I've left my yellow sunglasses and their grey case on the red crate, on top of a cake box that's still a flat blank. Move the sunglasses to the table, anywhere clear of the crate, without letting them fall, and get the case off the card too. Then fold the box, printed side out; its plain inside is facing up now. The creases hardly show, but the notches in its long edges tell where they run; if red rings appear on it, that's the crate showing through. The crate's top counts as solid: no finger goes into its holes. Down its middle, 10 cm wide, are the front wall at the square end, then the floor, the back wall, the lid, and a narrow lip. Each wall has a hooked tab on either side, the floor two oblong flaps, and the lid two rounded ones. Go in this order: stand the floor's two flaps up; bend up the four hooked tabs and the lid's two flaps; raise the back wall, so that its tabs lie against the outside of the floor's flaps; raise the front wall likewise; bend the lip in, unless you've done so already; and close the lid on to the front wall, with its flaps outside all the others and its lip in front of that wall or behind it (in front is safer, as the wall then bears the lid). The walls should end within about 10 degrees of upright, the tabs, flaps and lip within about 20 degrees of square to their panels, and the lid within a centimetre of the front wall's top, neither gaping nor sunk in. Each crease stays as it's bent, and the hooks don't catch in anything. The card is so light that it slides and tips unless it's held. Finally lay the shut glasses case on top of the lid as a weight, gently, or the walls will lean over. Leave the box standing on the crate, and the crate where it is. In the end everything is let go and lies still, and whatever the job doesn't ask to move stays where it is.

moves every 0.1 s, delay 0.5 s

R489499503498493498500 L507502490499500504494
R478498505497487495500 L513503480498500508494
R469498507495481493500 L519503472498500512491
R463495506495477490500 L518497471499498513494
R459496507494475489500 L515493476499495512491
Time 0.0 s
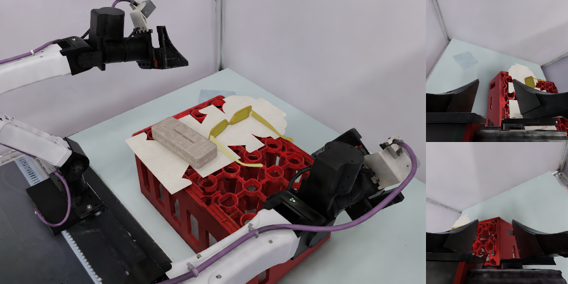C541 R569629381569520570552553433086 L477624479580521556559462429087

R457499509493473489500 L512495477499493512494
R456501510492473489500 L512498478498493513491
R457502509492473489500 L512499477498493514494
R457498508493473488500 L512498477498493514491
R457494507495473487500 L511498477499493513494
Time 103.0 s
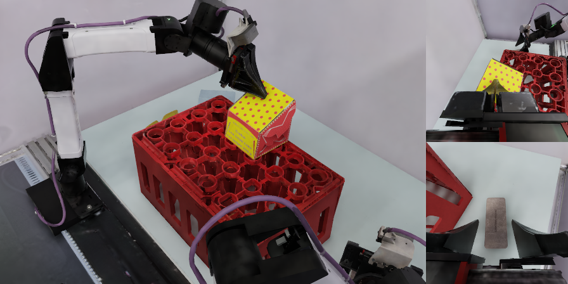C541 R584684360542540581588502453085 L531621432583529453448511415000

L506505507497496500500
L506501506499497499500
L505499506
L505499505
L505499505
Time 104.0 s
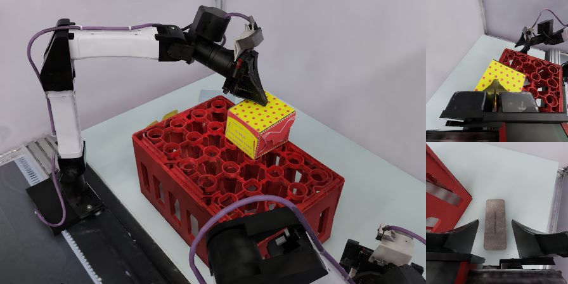C541 R584684360542540581588501453085 L532625433585529455453499412000

hold
hold
hold
L500501499
L500502500
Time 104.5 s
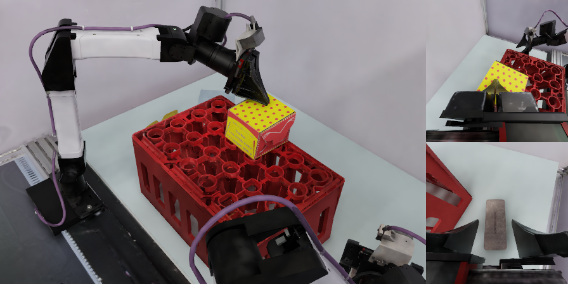C541 R584684360542540581588501453085 L533625434586528456455499411000

L500504500
L499506500
L498507499
L497506498
L495502496
L493502495
L492502495
L492502494
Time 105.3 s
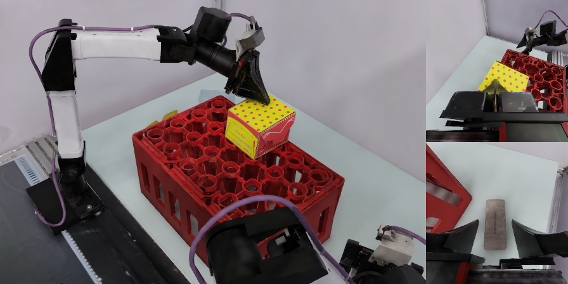C541 R584684360542540581588501453085 L533626434586528456455499411000

L492502495
L492502495
L492502496
L492502495
L492502496
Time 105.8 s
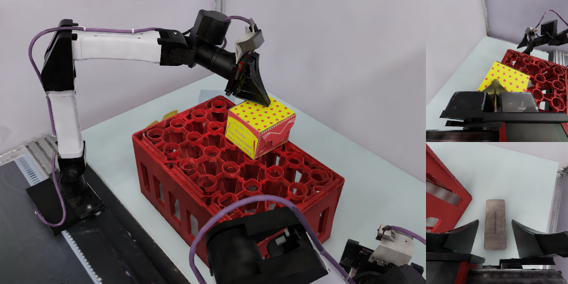C541 R584684360542540581588501453085 L534626434586526457455501411000

L494502497
L496502498
L498501498
L499501498
L500501498
hold
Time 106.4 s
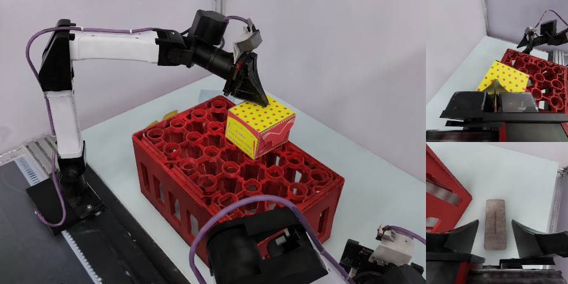C541 R584684360542540581588501453085 L532626434586527457455500411000

hold
hold
hold
R499506499 L505489500501501493500
R498513498 L511477502503501487500
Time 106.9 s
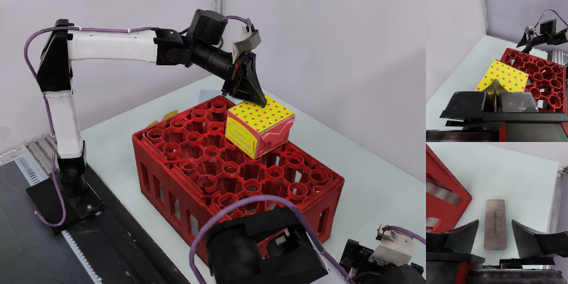C541 R584684360542539581588501453085 L532626434586527457455500411000

R498520497 L510468502503501487500
R497526496 L508461503503501487500
R498524496 L494463511502502489500
R501518497501501498500 L482464519501503490500
R502511498501501496500 L476472519500504492500
R503509498501500496500 L468476525500505492500
R503510498501501497500 L463484522500507493500
R503512498 L461492521499508495500
R501511498 L460494522500508496500
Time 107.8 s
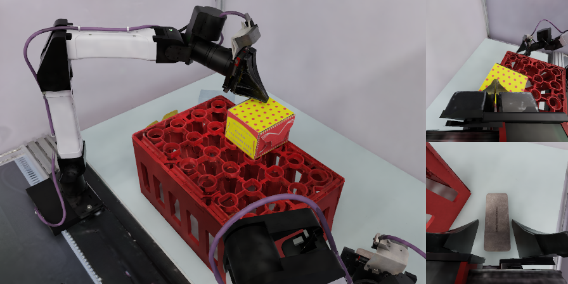C541 R582692360541542581588504453085 L531622435587524456455502411000

R500508497 L461493521500509495500
R501504497 L462493518501510495500
R501502497 L471495512502509495500
R501504497 L475496508502509495500
R500505497 L479497506502508496500
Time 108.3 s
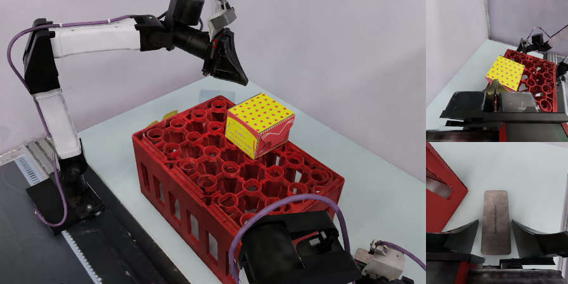C541 R583697360542541581588502453085 L517618447587520455454498411000

R499506497 L479497508502507496500
R499505497 L481496509502506495500
R499504496 L484493507502506494500
R499504496 L486491504503506494500
R499505496 L488491504503506494500
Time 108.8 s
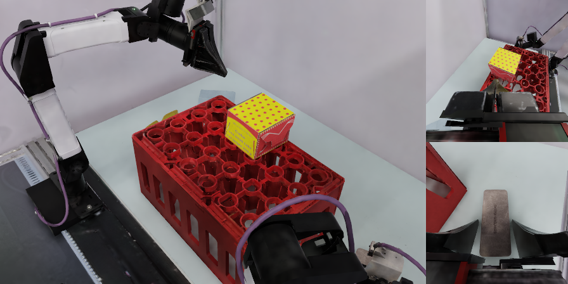C541 R583697360542540581588501453085 L507617453585520450450496413000

R499505498 L489490504503505494500
R500503498 L489488505504505493500
L491487506504505493500
R501499499 L493485505504504492500
R501499498 L497484503504504492500
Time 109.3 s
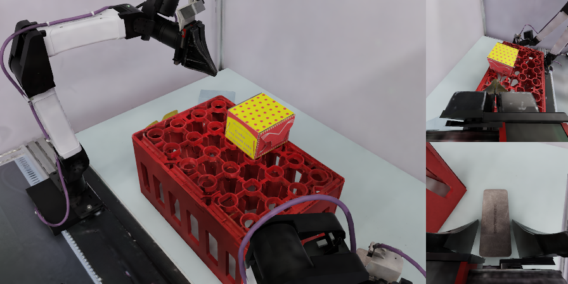C541 R583698360542540581588501453085 L502619456583520448448493415000

L499486502504504492500
L499486502504504492500
L499486503504503492500
L499486503504503493500
L500487503504503493500
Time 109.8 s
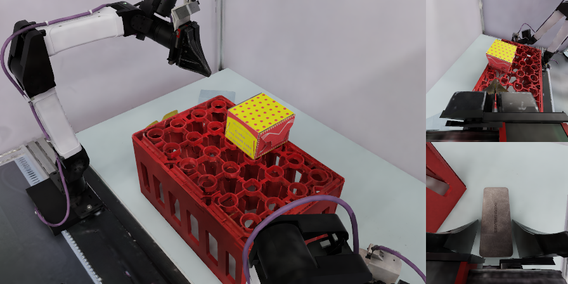C541 R583698360543540581588501453085 L500620457582520447448492415000

L501489502504502494500
L501494501503501496500
L501499501
L501500502
hold
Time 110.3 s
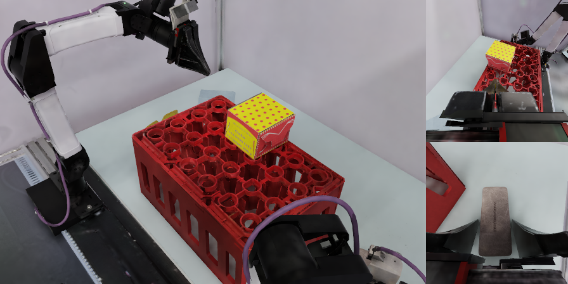C541 R583698360543540581588501453085 L499617457582517445445496416000

L500502501
hold
L500502500
L500502500
L500502500
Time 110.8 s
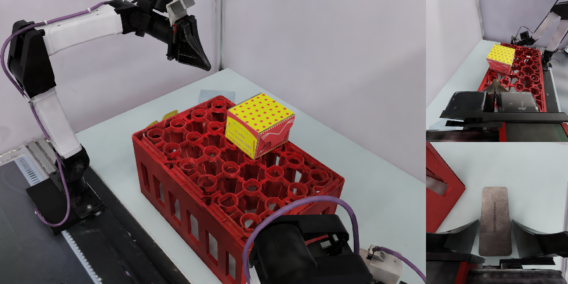C541 R583698360543540581588501453085 L499616457582516445444499417000

L500502500
L500502500
R500500501500499500460 L500502500
R500500501500499500460 L500502500
R500500501500499500460 L500502500
R500500501500500500460 L500502500
R500500501500500500460 L500502500
R500500501500500500460 L500503500
R500476500 L500503500
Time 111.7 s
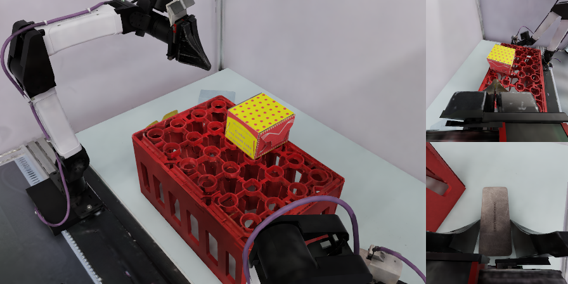C541 R583698360543540581588501453067 L499615457582516445444500417000

R500452500 L500502500
R501429500
R506414502501500497490
R505416501
R498427500499499504490
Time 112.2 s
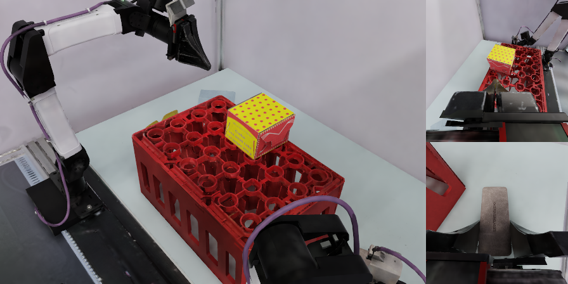C541 R583698360543540581588502453067 L499616457582516445445500417000

R493433499499499507490
R493432499499500506490
R493428499499500505490
R493425499499500503490
R494423499
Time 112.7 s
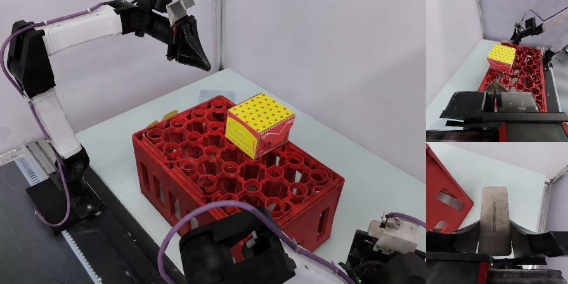C541 R585665360545537582588498453067 L499616457582516446445500417000

R492424499
R489430503499501503490
R486439507499502504490
R483454514499504505490
R480465520498506506490
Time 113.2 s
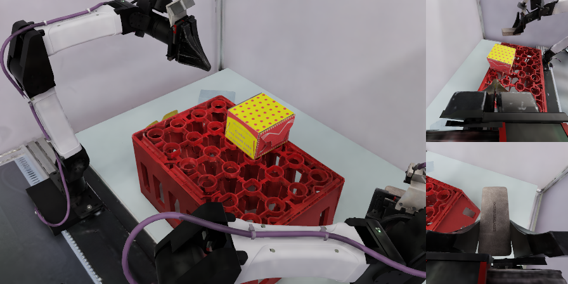C541 R585636360544538582588499453067 L499616457582516446445500417000

R478474525498508505490
R478477526499511503490
R484481520499512500490
R483482519500514498490
R483479519501515496490
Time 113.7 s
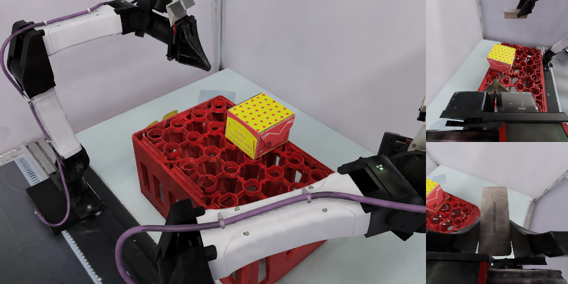C541 R579614365543537582589500454067 L499616457582516446445500417000

R479477524502515494490
R479479526503516494490
R483480526504517493490
R486481526505519493490
R496480517505518493490
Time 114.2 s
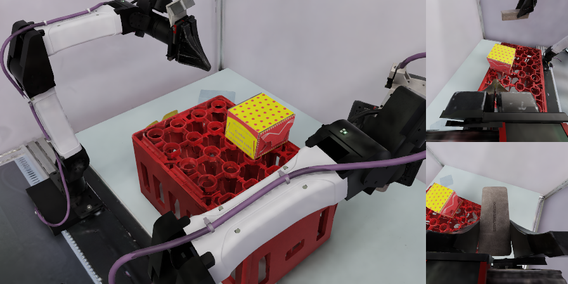C541 R569613377543544579587504450067 L499616457582516446445500417000

R497480519506518493490
R497480522507518493490
R493480529507518493490
R495478527508515494490
R497475526509517494490
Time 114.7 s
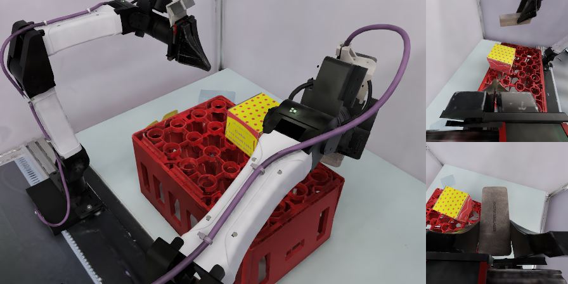C541 R553613391548546574583501445067 L499616457582516446445499417000

R496474526509518493490
R490473531509518493490
R491477526508515494490
R493481524508517495490
R493483522507518496490
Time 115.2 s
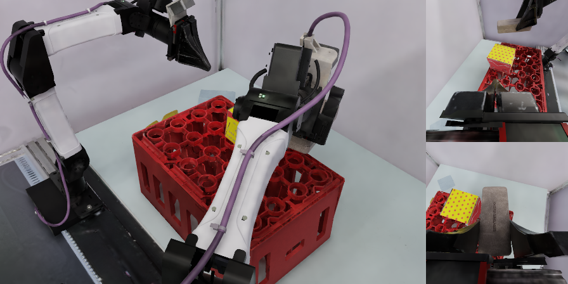C541 R546614401556547569578498438067 L499616457582516446445499417000

R488481526507518495490
R489483522506515496490
R491486518505515496490
R496487512505515496490
R496485512505514496490
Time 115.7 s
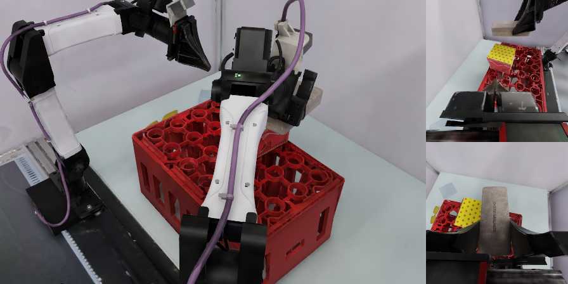C541 R538612412562544565573497432067 L499616457582516446445499417000

R496487510505512496490
R498488507504512496490
R501489504504511495490
R501488503504511495490
R501489503504510495490
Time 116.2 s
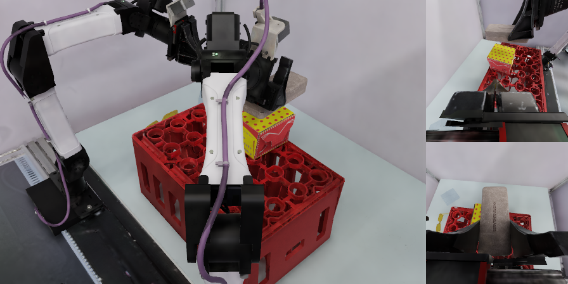C541 R529611423567542561568498426067 L499616457582516446445499417000

R502488503504509495490
R502488503504509495490
R502489503504509495490
R503488502504508495490
R504488499504507496490
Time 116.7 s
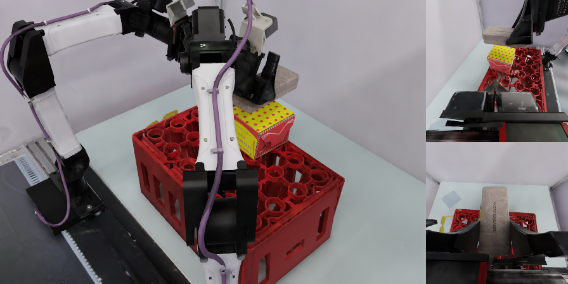C541 R526612427570542558565498424067 L499616457582516446445499417000

R506488497503507496490
R507487497504507495490
R507487497504507495490
R507489497504507495490
R507490498503506496490
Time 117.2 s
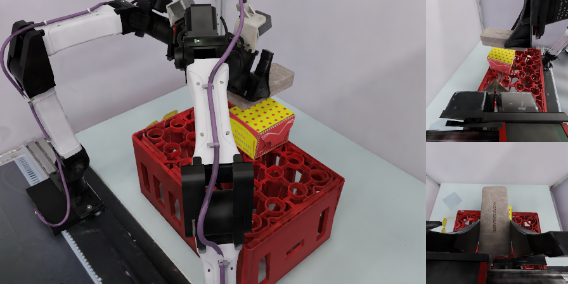C541 R525612429571542557563498423067 L499616457582516446445499417000

R506491499503505496490
R505493500503504497490
R503496499502503498490
R501498500
hold
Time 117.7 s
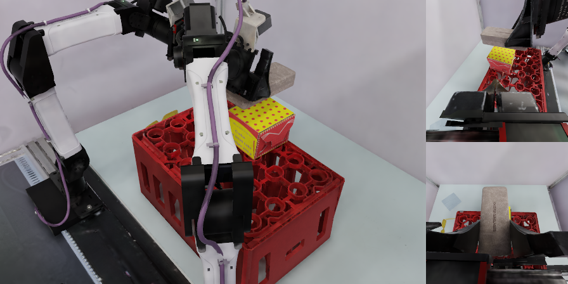C541 R525611428573540555561498421067 L499616457582516446445499417000

hold
hold
hold
R499502500
R499502500
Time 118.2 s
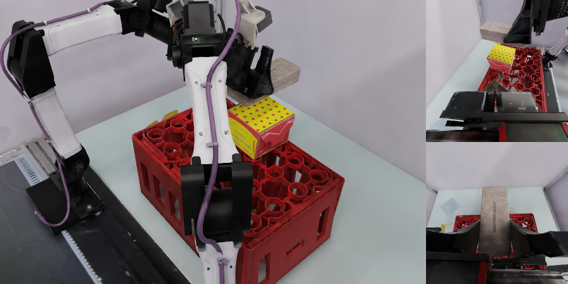C541 R527608428576536553558498418067 L499616457582516446445499417000

R499502500
R499502500
R499502500
R498509499
R497517498
R496522497
R497513494
R498493493507499501490
R500486493509500501490
R500486494509500501490
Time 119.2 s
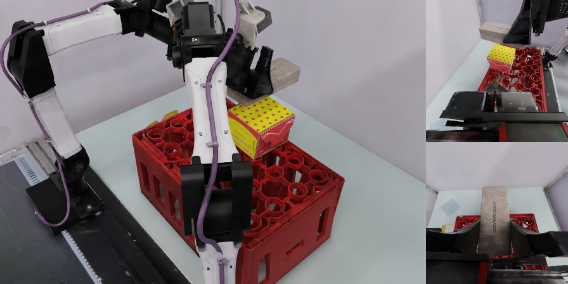C541 R526616429576539552558494419067 L499616457582516446445499417000

R500489494507500501490
R500493495505500501490
R500493496505500501490
R500491495505500501490
R500492494505500501490
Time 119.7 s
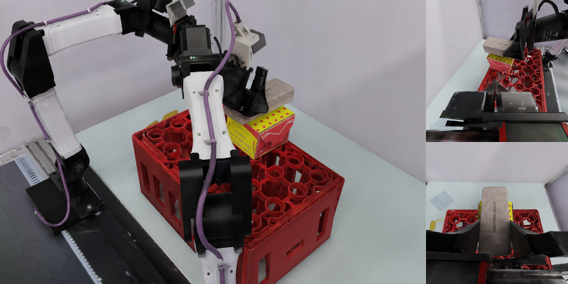C541 R525621428576539552558494419067 L499616457582516446445499417000

R500491494505500501490
R500493494504500500490
R500493494503500500490
R500495494
R500496494
